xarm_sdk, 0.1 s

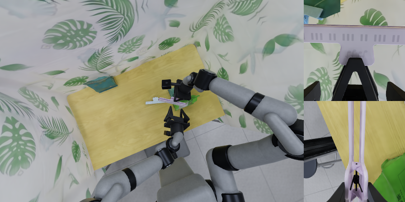R 369 -145 318, -32 43 -84, 78 -38 -49, 18. L 318 -120 348, 74 -37 -57, 56 80 21, 56. Camera 365 -7 1031, 5 -3 -100, -37 -93 1
right.set_servo_cartesian([368.6, -145.4, 318.4, -150.0, -12.6, 56.8])
right.set_gripper_position(174)
left.set_servo_cartesian([318.2, -120.4, 347.6, 160.0, 52.8, 128.8])
left.set_gripper_position(531)

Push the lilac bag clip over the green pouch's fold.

right.set_servo_cartesian([363.1, -166.6, 317.4, -153.6, -15.9, 61.3])
right.set_gripper_position(51)
left.set_servo_cartesian([294.7, -104.9, 367.8, 159.4, 52.4, 129.6])
left.set_gripper_position(539)
